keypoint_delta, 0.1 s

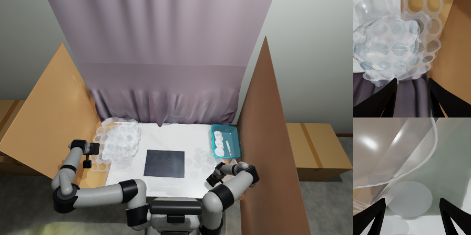R 298 1371 378, -1 100 -1, -78 -1 -63, 70. L -481 1079 482, -8 94 35, -100 -8 -2, 40. Camera 1387, 2 83 56, 100 -2 0

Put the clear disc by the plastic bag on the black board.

R499505502505498507499501500 L500500500496499500505500500
